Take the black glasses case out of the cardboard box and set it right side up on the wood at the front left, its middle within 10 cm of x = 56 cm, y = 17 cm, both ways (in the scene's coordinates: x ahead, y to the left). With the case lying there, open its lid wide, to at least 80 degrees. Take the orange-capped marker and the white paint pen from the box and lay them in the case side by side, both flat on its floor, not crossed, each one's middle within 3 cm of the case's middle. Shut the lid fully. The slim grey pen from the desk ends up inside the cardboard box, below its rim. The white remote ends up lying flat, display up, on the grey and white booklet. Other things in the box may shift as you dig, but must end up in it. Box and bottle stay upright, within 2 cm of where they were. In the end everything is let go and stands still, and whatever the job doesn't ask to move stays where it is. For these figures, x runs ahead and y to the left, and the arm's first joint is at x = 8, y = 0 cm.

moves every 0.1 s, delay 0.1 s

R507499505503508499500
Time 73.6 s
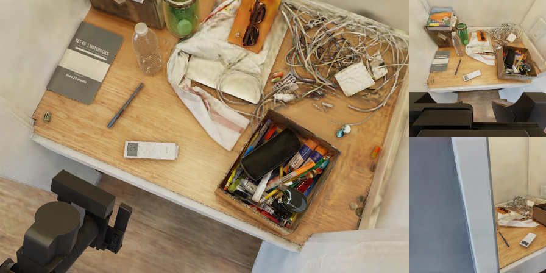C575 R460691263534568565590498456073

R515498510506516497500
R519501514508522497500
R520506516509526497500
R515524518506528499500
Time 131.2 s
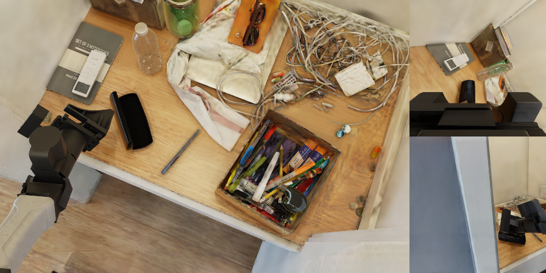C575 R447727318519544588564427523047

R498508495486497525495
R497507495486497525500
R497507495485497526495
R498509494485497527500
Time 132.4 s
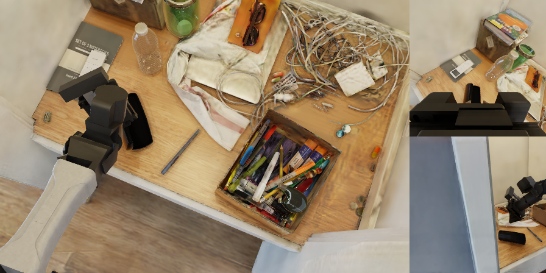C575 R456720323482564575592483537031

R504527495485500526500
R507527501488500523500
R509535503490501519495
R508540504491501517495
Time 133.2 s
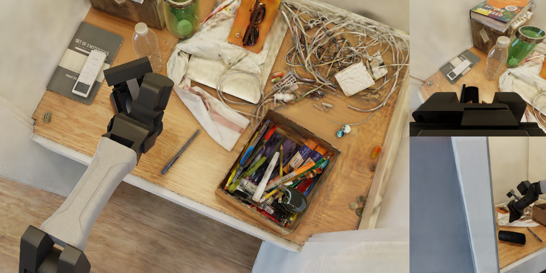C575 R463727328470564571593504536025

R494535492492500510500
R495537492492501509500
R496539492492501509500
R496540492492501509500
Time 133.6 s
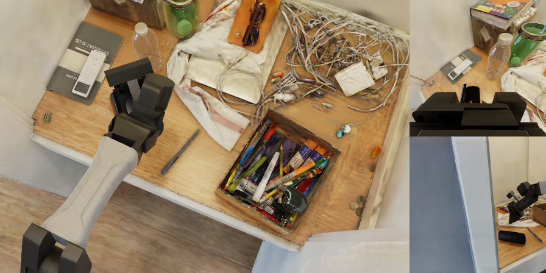C575 R463728328469564570593506536025

R497540494493501508500
R497539494494501508500
R497536494494501508500
R498533495494501508500
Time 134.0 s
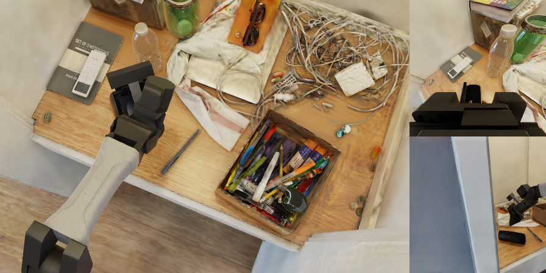C575 R462732327468565569593507536025

R498529496495500507500
R498528496495500507500
R498527496495500507500
R498526496495500507500
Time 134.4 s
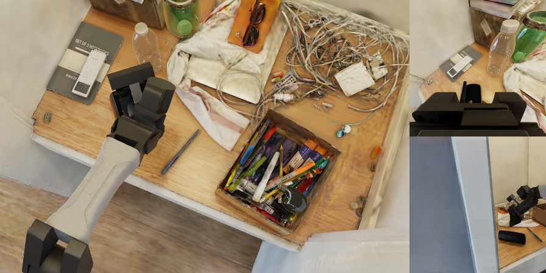C575 R462733327467565568593509536025

R499523496495501506500
R501513497497501504500
hold
R500493501
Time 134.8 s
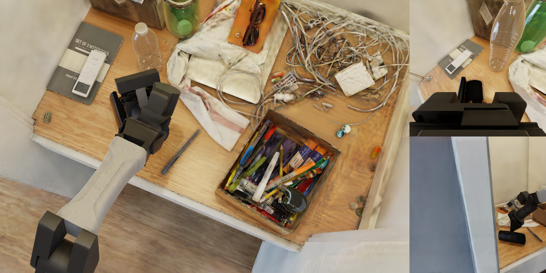C575 R462741326464567565592515535025

R499493502
R499493501
R499494501
R499496500
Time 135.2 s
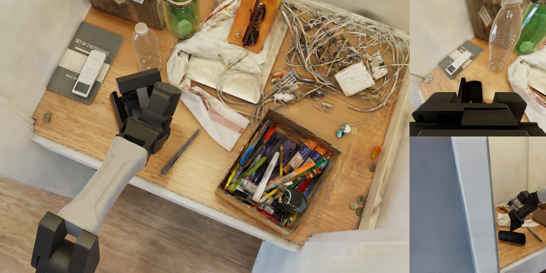C575 R462740326464566566592515535025

R499496500
R499497499
R499498498
R499498498
R499498498
R500498498
R500498499
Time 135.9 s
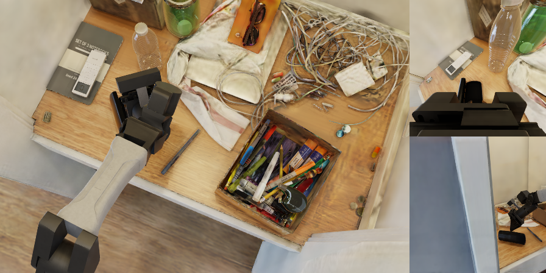C575 R462740326464566566592515535025

R500498499
R500498500
R501498500
R501498500
R497497499
R494497498500499500500
R491497496
R489497495499499500500
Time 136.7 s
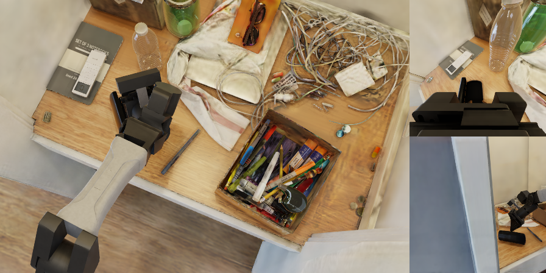C575 R461740325464566565592516535025

R487497496
R486496498500498500500
R486497497
R487497498500498500500
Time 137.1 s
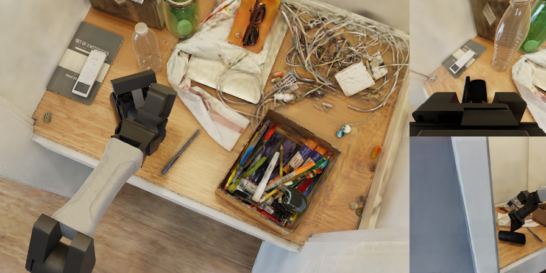C575 R459740324463567564592517536025

R490498499
R490497500
R489497498500498500500
R490497499
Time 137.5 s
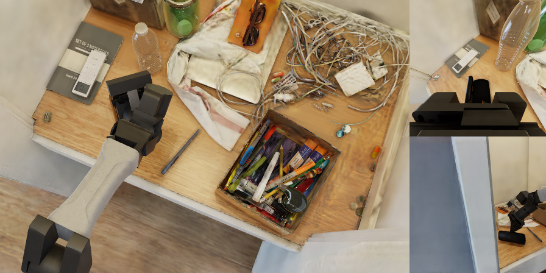C575 R456739322461568563591518537025

R492497501
R494498500
R495498500
R495498500
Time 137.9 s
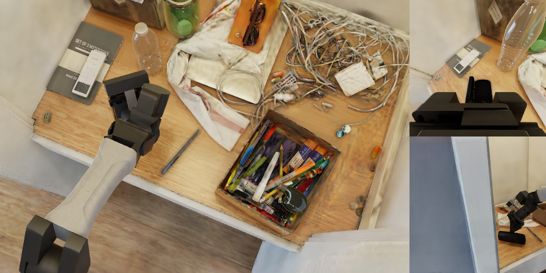C575 R455739323461567563591518537025

R496498501
R497498501
hold
hold
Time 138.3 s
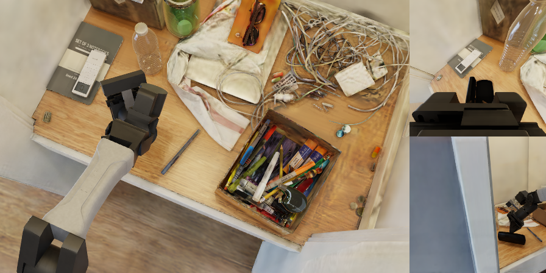C575 R454739322460568562591518538025

R502500502
R502500502
R502500502
R502500502
R502500502
R502500502
R502500501
R502500501
hold
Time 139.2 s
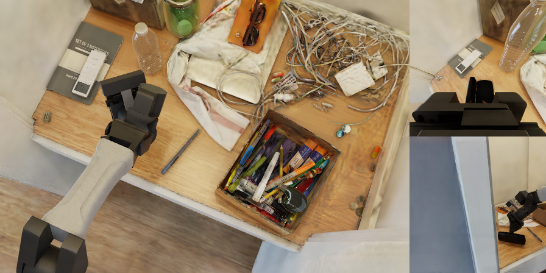C575 R454738323460567563591518538025

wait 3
R497501499
R494501498499499500500
R494501497
R492499496
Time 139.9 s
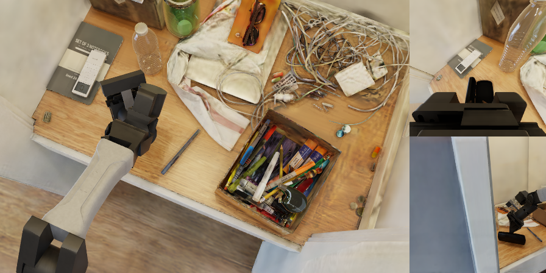C575 R454739323461567563591517538025

R489499495498498500500
R489498497
R491497498
R493497498
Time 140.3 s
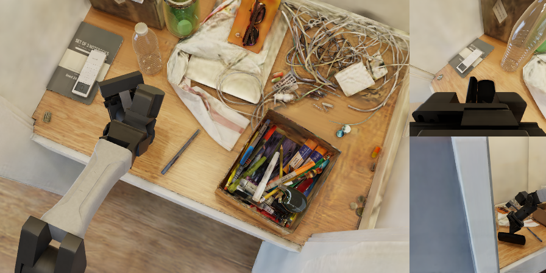C575 R452739322460567562590518539025

R495497497
R496498497
R496498497
R496499497
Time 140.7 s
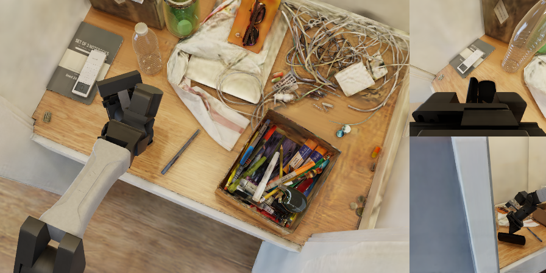C575 R451739322460567562590518540025

R497500497
R498502497
R500503497
R500503496
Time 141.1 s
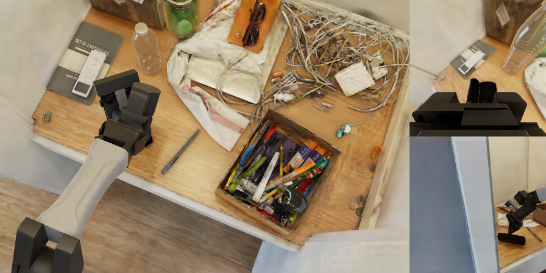C575 R450738322459567562590517540025

R501503497
R501503497
R501501499
R501501499
hold
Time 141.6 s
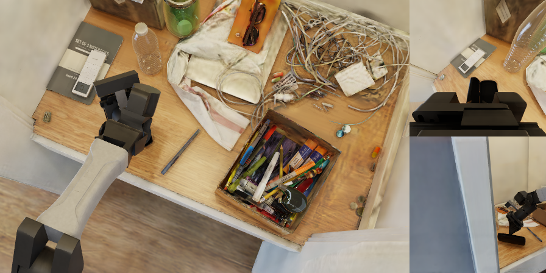C575 R450738321459568561590518540025

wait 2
R511498500497503499500
R521497499494506497500
R532484498496510493500
R540478496498513490500
